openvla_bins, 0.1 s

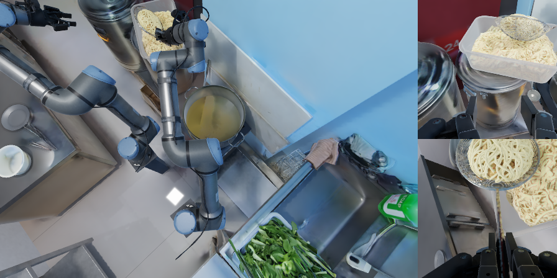R -238 -485 1033, -66 -22 72, 71 11 69, 13. L -662 -575 1030, 69 -28 67, 53 82 -21, 50. Camera 1510, 0 -25 -97

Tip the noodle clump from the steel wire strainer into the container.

131 125 127 122 119 135 0 128 128 128 128 128 128 145
